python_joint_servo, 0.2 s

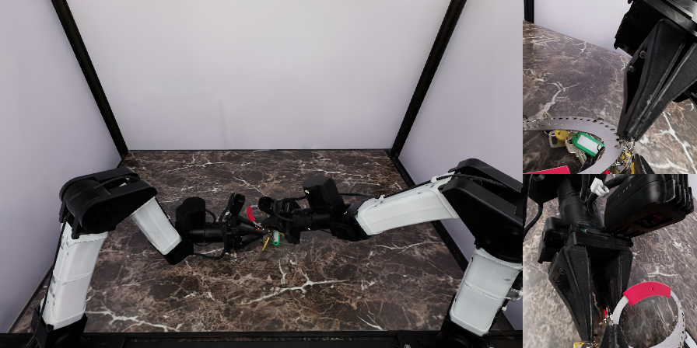R joints 50 102 49 22 -23 -29, 274 -13 94, 26 84 -48, 96 -17 22, 2. L joints -41 125 44 72 43 -11, 274 10 61, 9 -99 -12, -94 -13 32, 27. Camera -171 2 656, 76 0 -65, -1 -100 0
right.servo_j([0.864, 1.787, 0.860, 0.380, -0.404, -0.500])
right.gripper.move(0.002)
left.servo_j([-0.712, 2.187, 0.764, 1.253, 0.756, -0.197])
left.gripper.move(0.027)

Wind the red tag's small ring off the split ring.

right.servo_j([0.862, 1.792, 0.859, 0.385, -0.417, -0.503])
right.gripper.move(0.000)
left.servo_j([-0.766, 2.117, 0.675, 1.265, 0.533, -0.193])
